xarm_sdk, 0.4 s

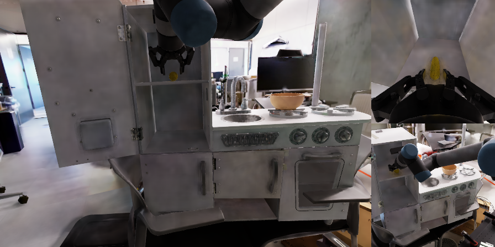R 821 246 460, 75 -17 -64, -22 -98 0, 49. Camera 204 404 421, 93 -29 -23, -31 -95 -6
arm.set_servo_cartesian([821.1, 246.5, 459.6, 179.9, -50.0, -12.4])
arm.set_gripper_position(494)

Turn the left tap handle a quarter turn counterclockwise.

arm.set_servo_cartesian([697.5, 245.4, 477.3, 197.4, -46.8, -31.1])
arm.set_gripper_position(94)
